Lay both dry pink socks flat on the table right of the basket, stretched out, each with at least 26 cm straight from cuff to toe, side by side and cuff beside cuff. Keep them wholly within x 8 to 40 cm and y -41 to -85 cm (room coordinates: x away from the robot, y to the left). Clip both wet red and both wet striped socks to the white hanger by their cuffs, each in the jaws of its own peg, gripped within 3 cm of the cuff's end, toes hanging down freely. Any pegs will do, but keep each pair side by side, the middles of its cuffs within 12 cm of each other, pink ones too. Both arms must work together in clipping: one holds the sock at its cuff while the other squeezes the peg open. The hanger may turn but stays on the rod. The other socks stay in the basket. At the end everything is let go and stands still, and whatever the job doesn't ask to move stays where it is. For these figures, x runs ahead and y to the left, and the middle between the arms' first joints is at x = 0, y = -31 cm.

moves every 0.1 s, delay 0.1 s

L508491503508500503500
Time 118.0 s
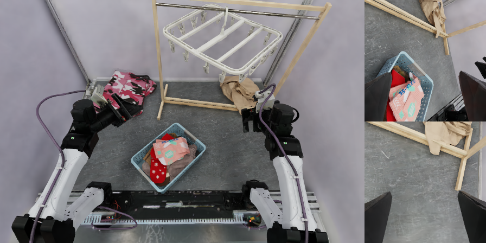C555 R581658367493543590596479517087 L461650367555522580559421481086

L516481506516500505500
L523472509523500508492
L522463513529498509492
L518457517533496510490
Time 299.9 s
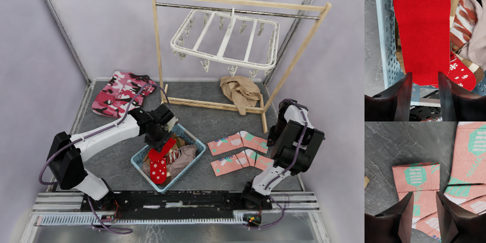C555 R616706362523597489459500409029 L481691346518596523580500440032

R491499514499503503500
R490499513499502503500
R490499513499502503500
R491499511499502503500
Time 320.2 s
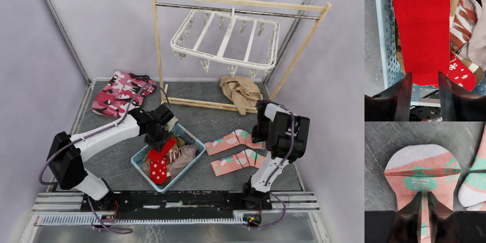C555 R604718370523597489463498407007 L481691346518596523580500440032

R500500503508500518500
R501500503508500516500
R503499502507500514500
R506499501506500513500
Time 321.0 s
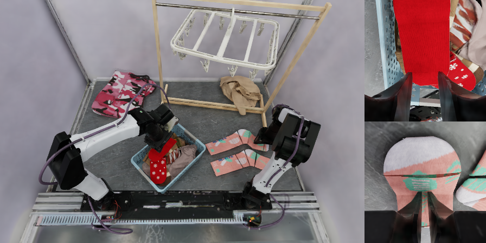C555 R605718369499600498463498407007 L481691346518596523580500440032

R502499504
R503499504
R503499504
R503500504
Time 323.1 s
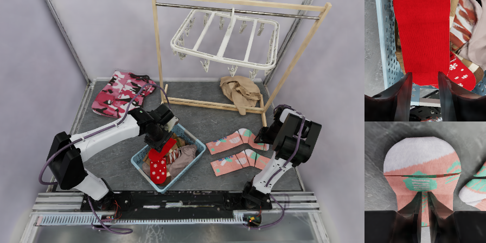C555 R606718370497600501463500407007 L481691346518596523580500440032

hold
R502500497498500497500
R505500494497500493500
R507500491496500490500
R510500489495500488500
R507499490496500490523
R503498492497500492523
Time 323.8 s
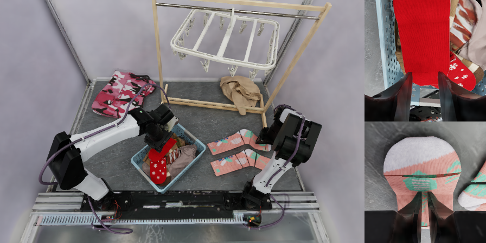C555 R608718369503600498463499407010 L481691346518596523580500440032

R501498493498500494519
R499499493498499495500
R498499494499499496500
R497499494499499497500
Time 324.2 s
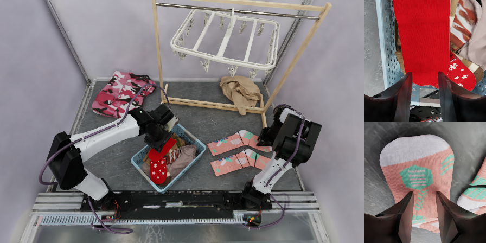C555 R609718368507600497462499407029 L481691346518596523580500440032

R497499494
R502491494498500496500
R506484494497500494500
R510476494496500493500
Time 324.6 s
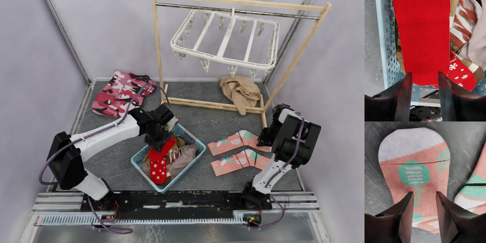C555 R609717367510599496463500407029 L481691346518596523580500440032

R512469496497500492500
R515464498497500491500
R515464497497500491500
R510475496497500494500
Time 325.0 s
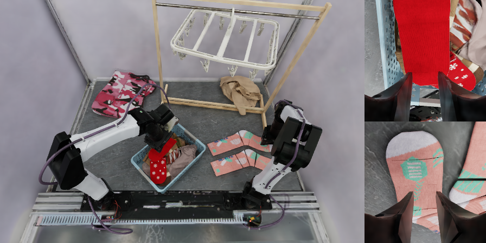C555 R613708366518598493463501407029 L481691346518596523580500440032

R506485497497500496500
R503493498498500498500
R502495500
R502495503
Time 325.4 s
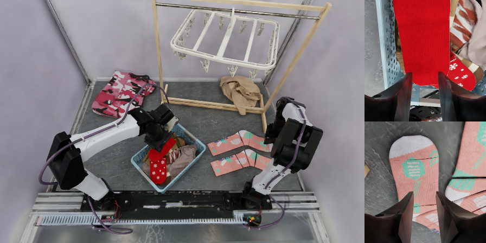C555 R613706364521597491463499407029 L481691346518596523580500440032

R503495504
R502496504
R502497503
hold
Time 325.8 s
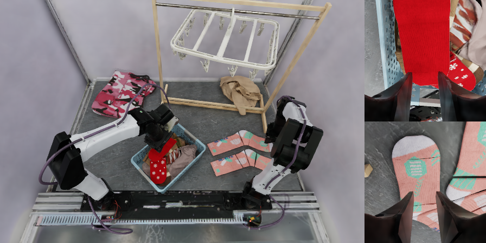C555 R614704365522597492463500407029 L481691346518596523580500440032

hold
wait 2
L500503500498500501500
L500506500496500502500
L500507500495500503500
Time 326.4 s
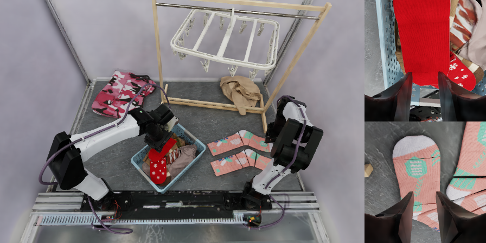C555 R614704365522597491463500407029 L481692346517596523580500440032

L500509500494500504500
L500508500494499503500
L500505501495499503500
L500506501494499503500
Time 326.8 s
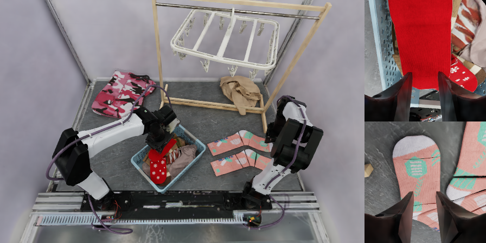C555 R614704365522597491463500407029 L482695345513597518580500440032

L499506501494499503500
L499506501495499502500
L498507500496499501500
L499507500
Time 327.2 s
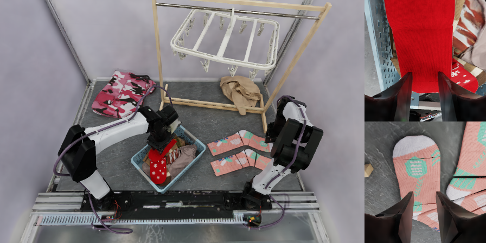C555 R614704365522597491463500407029 L482697346510598515581500441032

L499507500
L499510500
L498513500
L498514499
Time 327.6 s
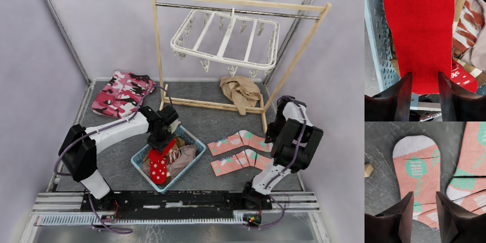C555 R614704365522597491463500407029 L482698346511598515581500441032

L497516498
L500500500500500500500
L500500500
hold
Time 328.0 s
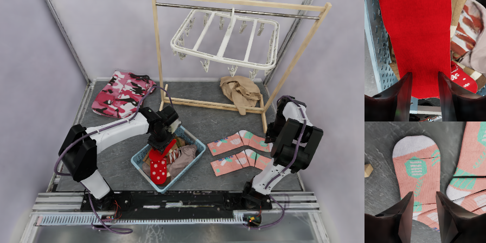C555 R614704365522597491463500407029 L483698347512598515581499441032

hold
L499501499
L498503498
L498503498500500500495
L498503498500500500495
L498503498500500500490
L497503498500500501490
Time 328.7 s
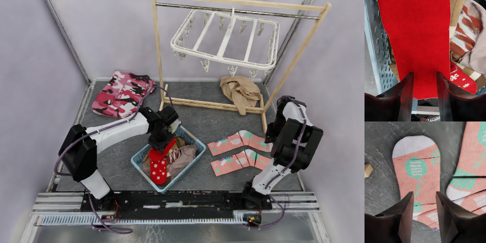C555 R614704365522597491463500407029 L483698347513598515581499441026

L497503498500500501490
L497503498499500501490
L496502498499500501491
L496502498499500501493
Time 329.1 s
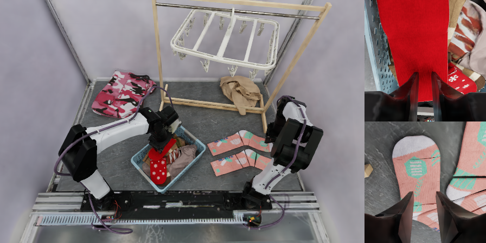C555 R614704365522597491463500407029 L483699347513598515580498441011

L496502498499500502495
L496501498499500502495
L497501498499500502495
L497501497
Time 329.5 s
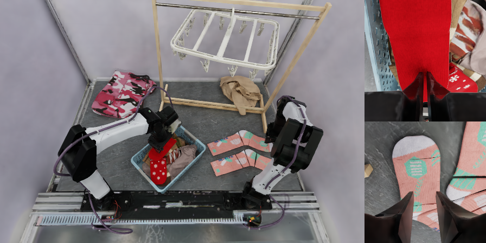C555 R614704365522597491463500407029 L483699347513598516581499441003

L497501497
L498501498
L498501498499500501505
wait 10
R495491497501494495500 L499491499
R490483493502488490500 L499482499500500500500
R488477491503484487500 L500467499504500498500
R486474488504482486500 L502453501508500494500
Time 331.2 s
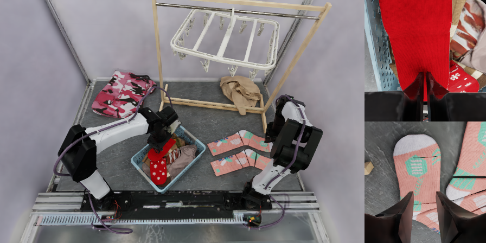C555 R612701365527596494470503405029 L480698344509599513581500441003

R490476486503483486500 L507441505513500490500
R492481485501484486500 L512433510517499486500
R491484484500485486500 L513431510518499486500
R491484484499485486500 L513435508517499487500
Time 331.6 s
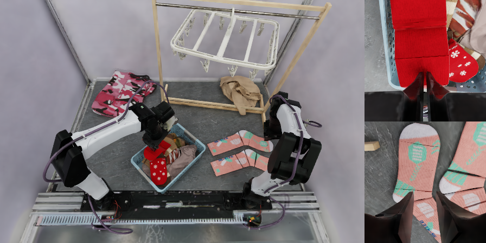C555 R608694363539592504485510402029 L479684344514597520580501441003

R491483484500485485500 L512437506516499487500
R492483484500485485500 L512436505516499487500
R492484483499485485500 L511435504517499486500
R493483483499485485500 L509434507517498486500
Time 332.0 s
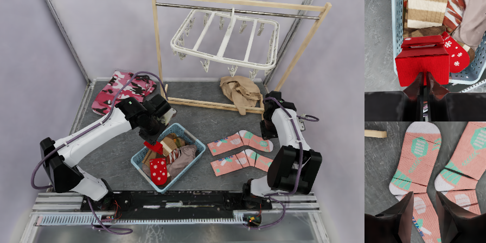C555 R604687361548587514501515401029 L480670343520594529580501440003

R493483482499485485500 L505434509517498486500
R494485481498486485500 L503437512516497487500
R494485481498486485500 L495450524513496489500
R495486482498486484500 L488463534511496490500
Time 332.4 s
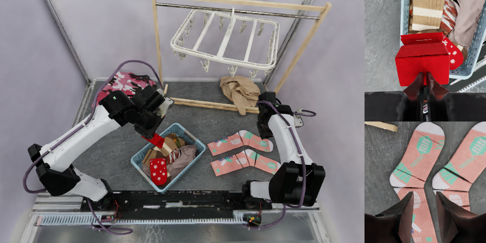C555 R601681360555580524517518403029 L479656343526589538581501441003

R495487482498486484500 L483474543509496492500
R495486482498486484500 L484480547507498493500
R496485483499486484500 L489482548507501493500
R496485483499487484500 L491483549507502493500
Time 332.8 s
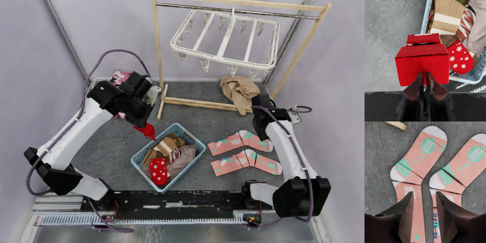C555 R597675357560572535533517407029 L469654355522589540586502449003

R496485483499487483500 L490485550507502493500
R497485484499487483500 L490483551509503493500
R497486484499487483500 L489482552509503493500
R498485485499487482500 L488486552509502494500
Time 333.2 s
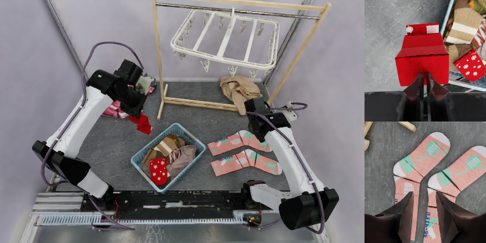C555 R593669355562564546548515414029 L462656366520590538588500453003

R497484485500487482500 L488490553510501494500
R497484486500488482500 L489493550509501495500
R495482488501488482500 L491499549510501495500
R492479490503488481500 L493503551512500495500
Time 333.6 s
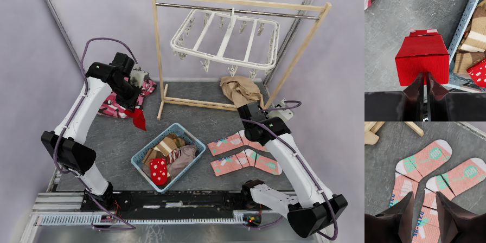C555 R589664352561555556562510422029 L455660376518592535590499456003

R492479492503489483500 L495503546513500495500
R490476496509491488500 L495510546513499495500
R489475500514494493500 L494516547512499496500
R489479501515496496500 L496515545511499496500
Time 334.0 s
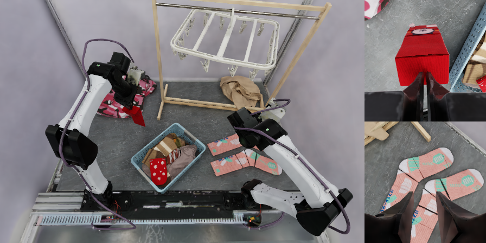C555 R583659351558546567574504433029 L451666383517592536591499459003

R484479505518497500500 L494517548511498496500
R480478509520497503500 L494517549512498496500
R480480510519498504500 L494514546512498496500
R474478513520498505506 L498504539512500496500
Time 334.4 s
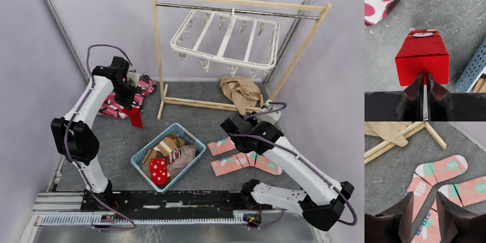C555 R577655353553537577578514439029 L447677390515593535593499464003

R468476517520498505506 L503494533513501496500
R466476517520498504500 L506488527513502496500
R464476518519497501500 L506487524512502496500
R464475517519497499500 L506487523512502496500
